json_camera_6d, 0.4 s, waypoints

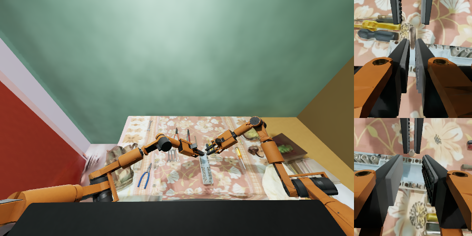R 204 217 780, -63 62 48, -13 -69 72, 22. L 160 233 786, 75 40 52, 13 68 -72, 6. Base. Camera 791, 0 -73 -69
{"right": {"position": [0.204, 0.217, 0.780], "rotation": [-0.767, -0.386, -0.512, -0.133, -0.686, 0.715], "gripper": 0.022}, "left": {"position": [0.160, 0.233, 0.786], "rotation": [0.646, -0.609, -0.461, 0.131, 0.683, -0.719], "gripper": 0.006}, "base": [0.000, 0.000, 0.000]}

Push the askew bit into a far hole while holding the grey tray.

{"right": {"position": [0.202, 0.217, 0.780], "rotation": [-0.766, -0.393, -0.509, -0.126, -0.685, 0.718], "gripper": 0.017}, "left": {"position": [0.159, 0.232, 0.786], "rotation": [0.647, -0.608, -0.460, 0.131, 0.683, -0.718], "gripper": 0.002}, "base": [0.000, 0.000, -0.001]}
